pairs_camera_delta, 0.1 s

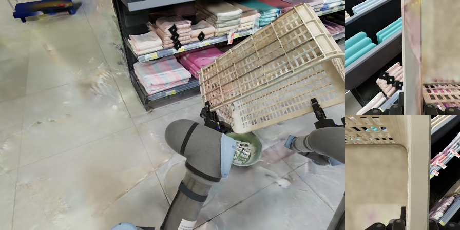R 738 -71 937, -3 -90 44, 72 28 63, 19. L 187 -55 932, -1 -91 42, 72 29 63, 21. Camera 1107, -1 -66 -75

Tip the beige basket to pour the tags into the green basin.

R: position x=-2 y=+3 z=+5 rotation rx=+3.2 ry=-0.4 rz=-0.2 grip=-19 | L: position x=-2 y=+4 z=+4 rotation rx=+3.4 ry=+0.0 rz=+0.0 grip=-20
